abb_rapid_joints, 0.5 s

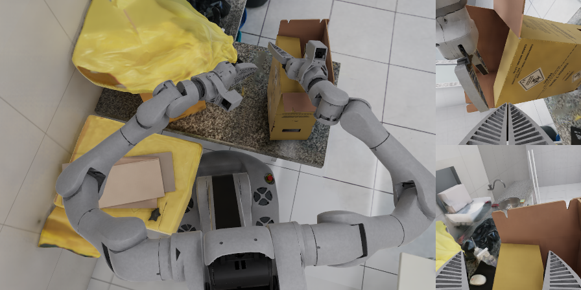R joints -73 -67 -7 -130 107 -28 -49, 644 -245 435, 88 12 -46, 2 -97 -24, 119. L joints 40 45 51 -122 27 5 -44, 572 -121 436, 50 -75 -44, -24 37 -90, 0. Camera -46 30 1442, 34 -1 -94, -9 -100 -2
T_ROB_R: MoveAbsJ [-73.5,-67.4,-7.0,-129.8,106.9,-28.2,-49.4], vmax, fine, tool0;
T_ROB_R: g_MoveTo 118.8;
T_ROB_L: MoveAbsJ [40.2,45.1,50.8,-121.8,27.1,4.6,-44.0], vmax, fine, tool0;
T_ROB_L: g_MoveTo 0.0;

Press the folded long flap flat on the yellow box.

T_ROB_R: MoveAbsJ [-74.0,-67.2,-7.3,-129.2,105.9,-27.9,-48.4], vmax, fine, tool0;
T_ROB_R: g_MoveTo 119.8;
